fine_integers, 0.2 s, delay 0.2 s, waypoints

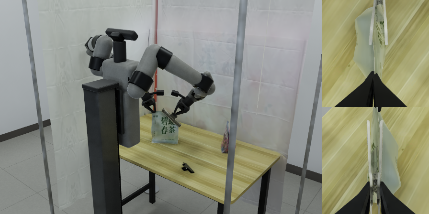R 399 -11 188, -39 57 -73, 84 55 -2, 12. L 335 93 194, 27 -38 -88, -82 -57 -1, 0. Camera -1075 -1114 901, 73 60 -34, 63 -77 0
39881,-1111,18828,-11673,-21341,-4415,1164,33532,9328,19352,25286,-13268,6292,0

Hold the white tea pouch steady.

40015,-655,18161,-11936,-21388,-4650,0,33476,9259,19372,25126,-13387,6335,0
